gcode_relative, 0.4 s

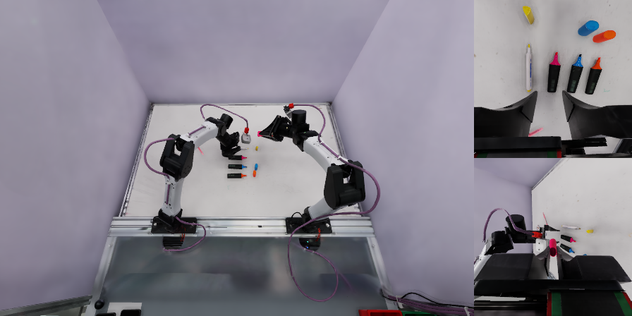R 386 -106 198, 56 68 -48, 5 -60 -80, 15. L 369 50 52, -1 -47 -88, -99 -8 6, 55. Camera -170 9 975, 48 1 -88, 0 -100 -1

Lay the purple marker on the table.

T1 G91 G1 X-4.3 Y3.1 Z-19.8 A-7.8 B2.2 C0.3 S0.0
T2 G91 G1 X3.7 Y44.4 Z7.4 A3.7 B1.0 C7.0 S55.3
